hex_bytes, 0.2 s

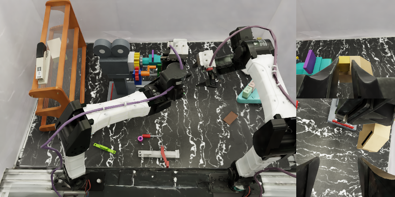R 152 652 493, -84 53 11, -13 -40 91, 66. L 61 615 553, 1 0 100, 100 4 -1, 18. Camera 921, -3 85 52, 100 4 0

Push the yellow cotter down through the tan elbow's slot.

8008008008008008003C78067FE7FE800800800FFF
